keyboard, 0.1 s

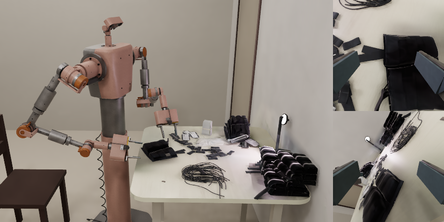R -156 819 1588, 99 13 -2, -12 80 -59, 78. L 22 804 1764, 19 82 -54, -94 0 -33, 78. Camera 917, 0 34 94, 100 0 0

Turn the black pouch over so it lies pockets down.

R> a16 f6 w19 i6 q1 l1
